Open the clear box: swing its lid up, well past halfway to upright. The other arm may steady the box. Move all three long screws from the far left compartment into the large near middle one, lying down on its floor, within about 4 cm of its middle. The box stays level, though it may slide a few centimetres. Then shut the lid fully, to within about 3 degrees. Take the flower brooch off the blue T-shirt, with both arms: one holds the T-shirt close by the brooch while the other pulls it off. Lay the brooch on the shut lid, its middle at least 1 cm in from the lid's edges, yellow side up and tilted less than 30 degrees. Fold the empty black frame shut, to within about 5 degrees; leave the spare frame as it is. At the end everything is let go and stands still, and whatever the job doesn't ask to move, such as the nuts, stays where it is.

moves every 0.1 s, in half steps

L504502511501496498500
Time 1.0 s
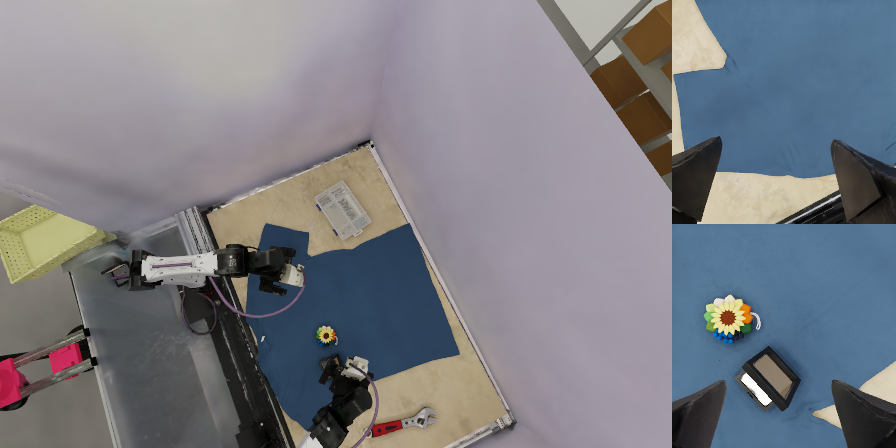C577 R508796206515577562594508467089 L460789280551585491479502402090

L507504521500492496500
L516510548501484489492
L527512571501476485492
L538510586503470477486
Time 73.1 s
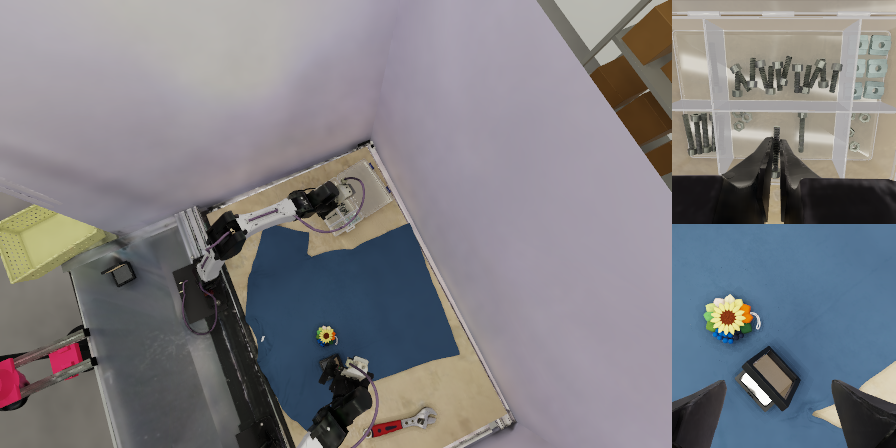C577 R508796206515577562594508467089 L498818344546584529553500415005

L508532497
L508536497
L504542496
L503548495
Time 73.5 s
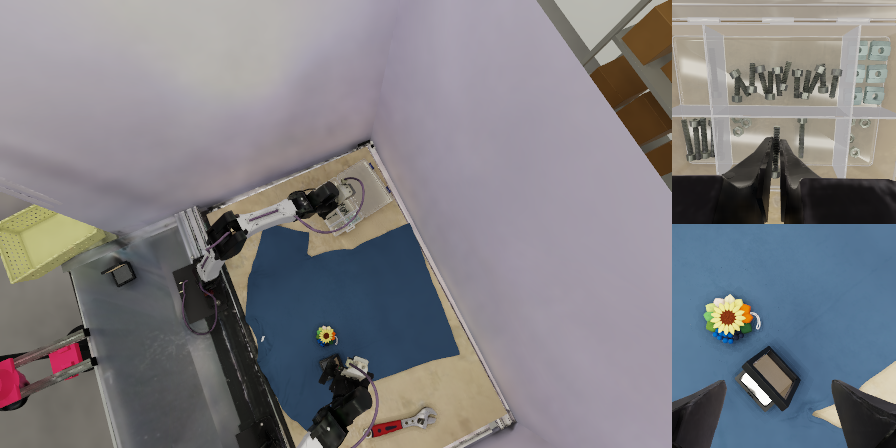C577 R508796206515577562594508467089 L499819344547583530553500415005

L503550495
L503546495
L503540495
L503534495
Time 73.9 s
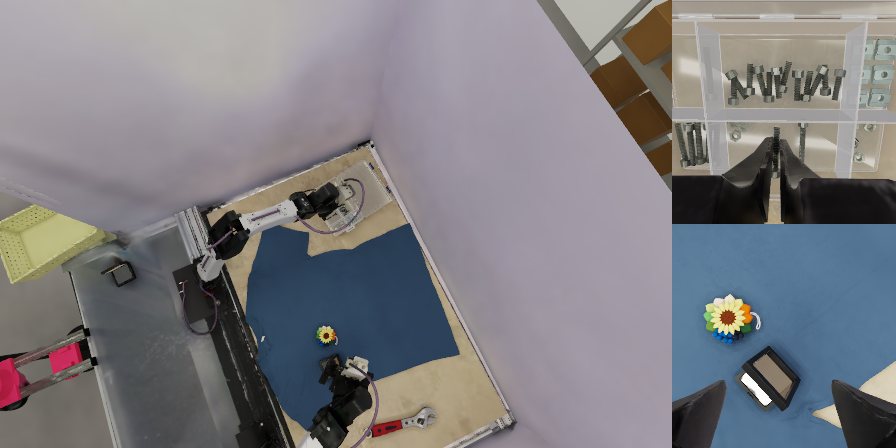C577 R508796206515577562594508467089 L499821344547583530553500415005

L503530495
L501532494
L501532494496500504496
L499528493
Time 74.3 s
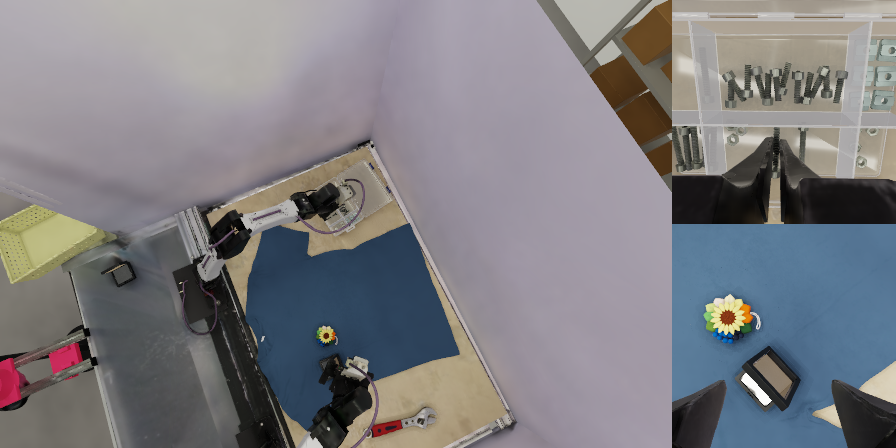C577 R508796206515577562594508467089 L499824344546584529553500415005

L499518493
L502504496
hold
hold
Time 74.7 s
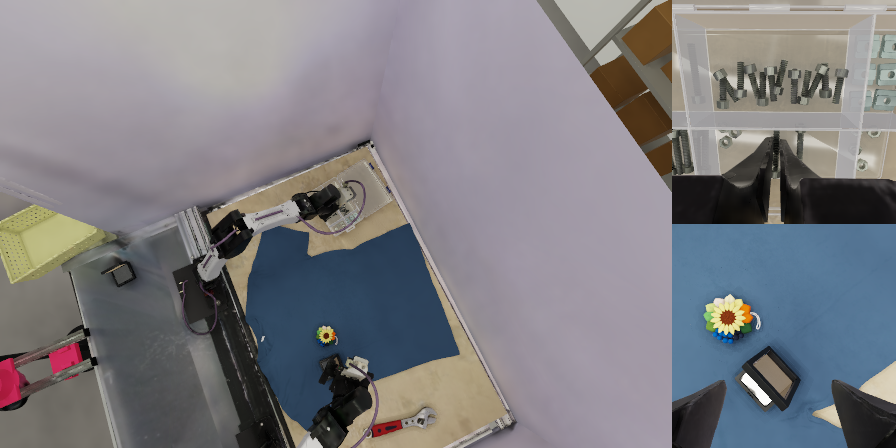C577 R508796206515577562594508467089 L499825343546584528553500415005

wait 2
L499500502500500500514
L500500500500500500505
hold
L499500502500500500495
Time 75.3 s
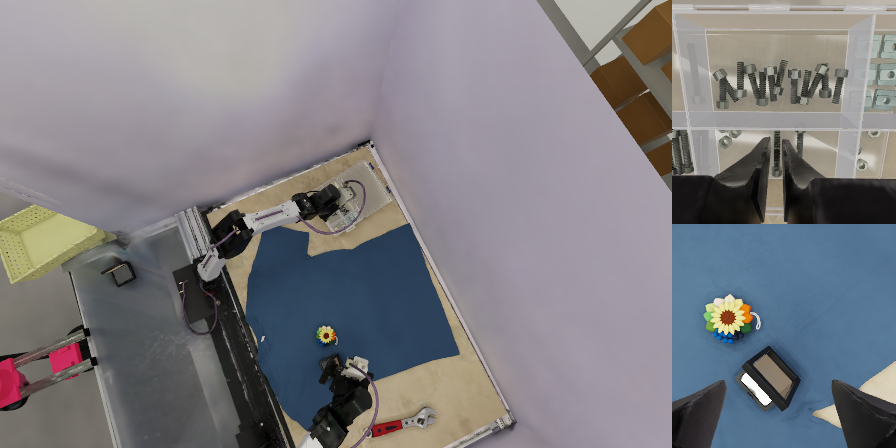C577 R508796206515577562594508467089 L499825343546584528553500415009

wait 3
L499486502
L499472502
L500442500
L499410502
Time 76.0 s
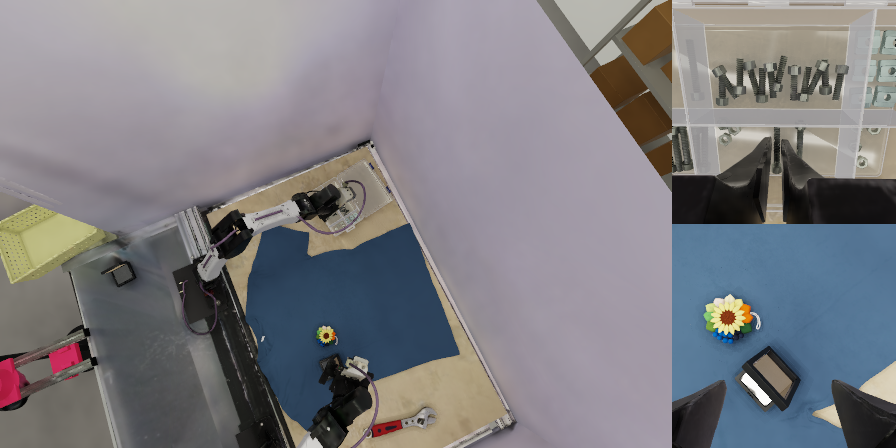C577 R508796206515577562594508467089 L499824343544585527553500415008

L503382504
L502368505
L496386518498506495500
L492406534495510493500
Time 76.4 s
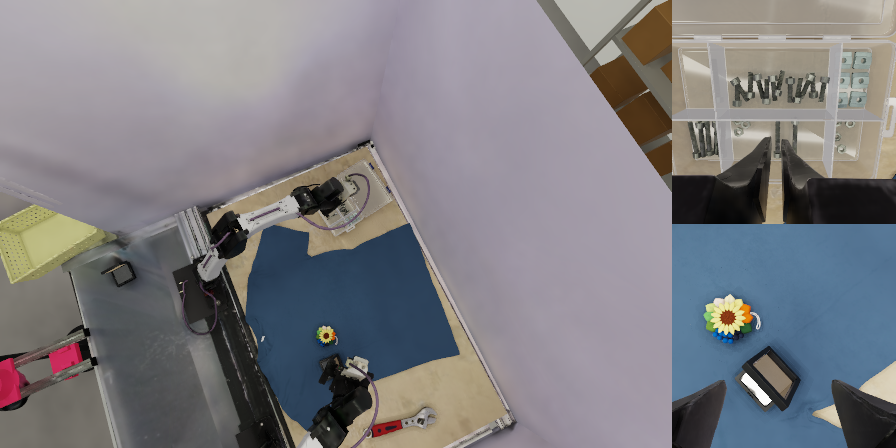C577 R508796206515577562594508467089 L502812344546584527552498415008

L490434557489514490500
L486458582487518491500
L486486573487516494500
L485508557487520500500
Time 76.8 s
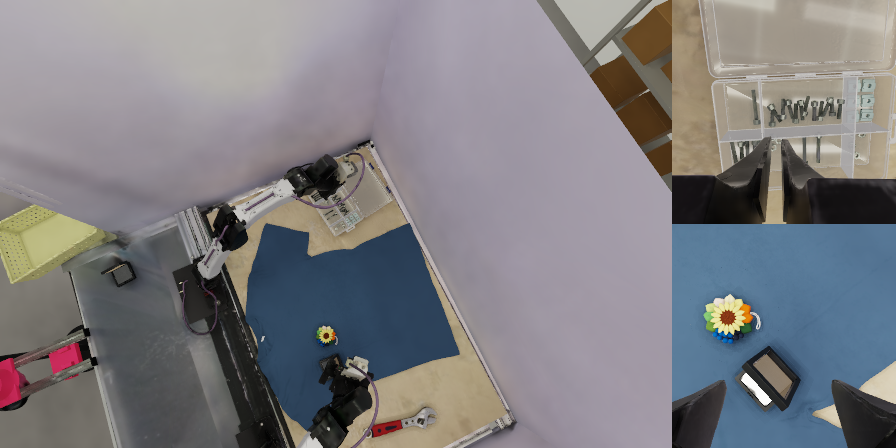C577 R508796206515577562594508467089 L502806358553582522549491413008

L489510535486522502500
L499492524490520497500
L498488521491518496500
L488494519492514498500
